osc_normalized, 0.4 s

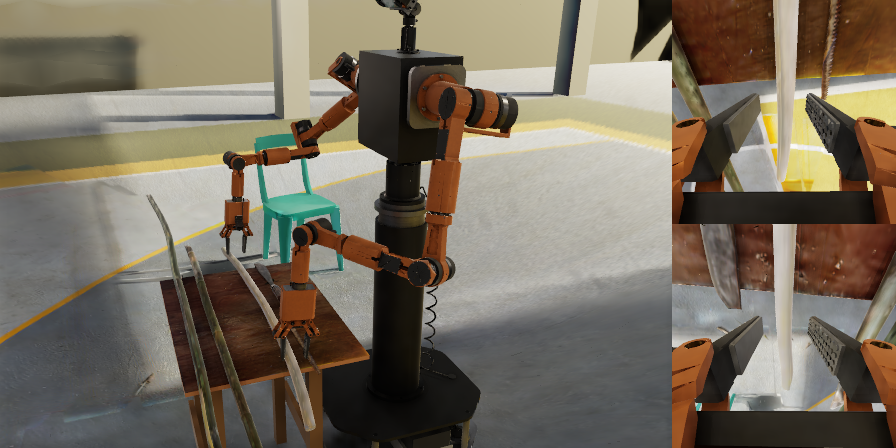R 406 -509 61, 8 1 -100, 99 7 8, 51. L 404 234 62, 8 -1 -100, -99 7 -8, 51. Base. Camera 768 1538 911, -32 -88 -34, -94 34 0

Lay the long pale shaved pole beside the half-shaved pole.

[0.033, 0.006, -0.294, -0.005, 0.000, 0.004, -0.45, -0.006, 0.036, -0.302, 0.010, 0.004, 0.004, -0.45, 0.000, 0.000, 0.000]
